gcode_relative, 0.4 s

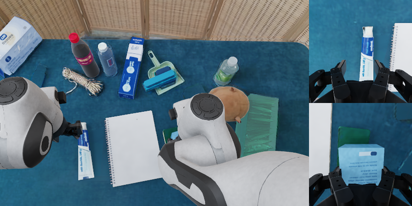R 441 -100 79, 1 0 -100, 37 -93 0, 63. L 422 289 131, 1 0 -100, 25 -97 0, 55. Camera 233 1 855, 41 2 -91, 7 -100 1

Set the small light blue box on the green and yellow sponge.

T1 G91 G1 X9.1 Y15.3 Z-4.3 A-0.3 B0.1 C-4.0 S22.9
T2 G91 G1 X0.0 Y0.0 Z0.0 A0.0 B0.0 C0.0 S55.4
